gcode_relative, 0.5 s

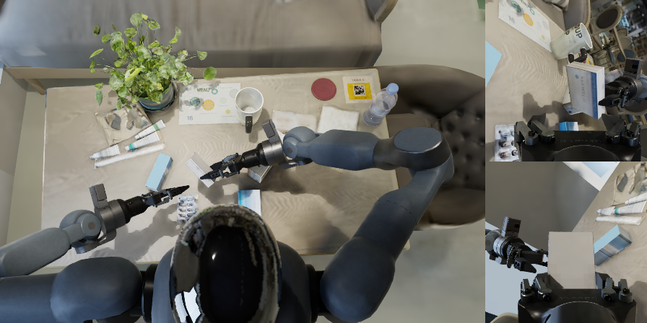R 331 88 136, -24 93 -27, 57 -9 -82, 68. L 288 154 139, 46 -79 -42, -14 -53 84, 85. Camera 6 -15 1267, 31 -1 -95, 0 -100 1

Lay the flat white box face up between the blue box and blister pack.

T1 G91 G1 X-18.8 Y9.4 Z21.6 A13.5 B12.2 C-1.8 S63.4
T2 G91 G1 X12.7 Y-0.5 Z23.0 A-19.0 B-9.9 C3.1 S85.5
